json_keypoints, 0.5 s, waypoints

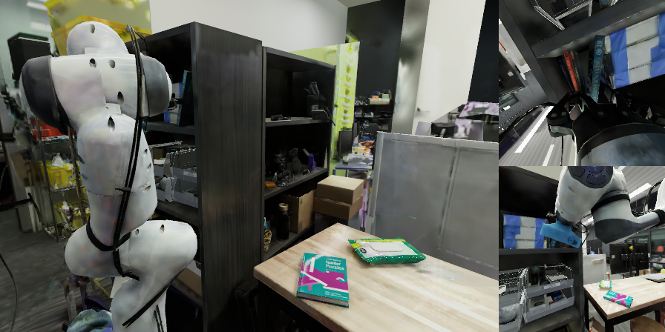R 492 266 601, 93 -36 0, 34 87 36, 53. Camera -369 -431 580, 89 40 -23, 41 -91 0
{"arm": {"points": [380.0, 310.3, 600.9, 479.3, 234.7, 587.5, 504.2, 298.3, 613.9]}}

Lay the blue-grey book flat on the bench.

{"arm": {"points": [435.2, 295.4, 599.3, 535.3, 220.8, 585.5, 559.7, 285.3, 612.5]}}
